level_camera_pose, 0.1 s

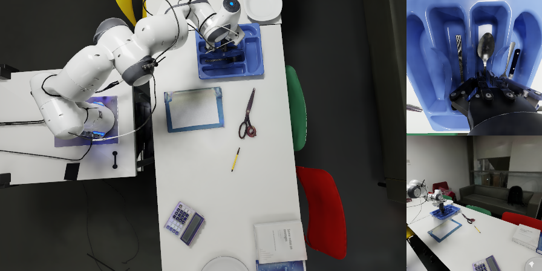R 113 1120 554, 0 100 -1, -8 1 100, 20. Camera 1136, 1 100 6, 100 -1 0
R528780388500600499492501600020

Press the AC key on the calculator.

R525771387500600500492500600020
